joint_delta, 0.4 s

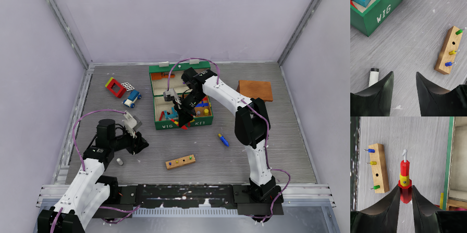R joints 34 124 109 -71 -49 -53, 281 14 133, -38 65 -66, 91 13 -40, 16. L joints -9 43 21 -17 40 13, 202 169 113, 48 -73 -49, -73 -64 23, 31. Camera -159 17 955, 50 2 -87, 0 -100 -2

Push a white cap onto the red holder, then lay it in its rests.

R500500500500500500484 L544637501502437743501
